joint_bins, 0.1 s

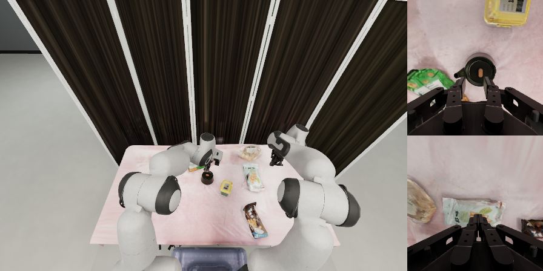R joints -20 15 2 -111 11 122 17, 572 -403 201, -1 19 -98, -100 -6 -1, 1. L joints 2 24 -26 -112 14 137 29, 581 8 143, 6 -3 -100, -96 27 -6, 31. Camera -67 40 1153, 68 0 -73, 0 -100 0

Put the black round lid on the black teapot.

128 128 128 128 128 128 128 0 128 128 128 128 128 128 128 96
